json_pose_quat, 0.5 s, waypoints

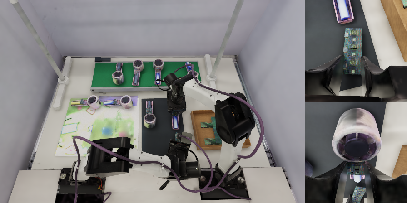R 314 -111 50, 19 -1 -98, 3 -100 1, 27. L 146 -117 33, 89 -17 -43, -20 -98 -2, 28. Camera -113 9 851, 52 0 -86, 2 -100 2
{"right": {"position": [0.314, -0.111, 0.050], "rotation": [0.005, 0.995, 0.017, 0.095], "gripper": 0.027}, "left": {"position": [0.146, -0.117, 0.033], "rotation": [0.043, 0.841, -0.090, 0.532], "gripper": 0.028}}

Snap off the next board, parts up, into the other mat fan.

{"right": {"position": [0.315, -0.111, 0.050], "rotation": [0.007, 0.995, 0.017, 0.096], "gripper": 0.000}, "left": {"position": [0.144, -0.119, 0.028], "rotation": [0.048, 0.845, -0.090, 0.526], "gripper": 0.000}}
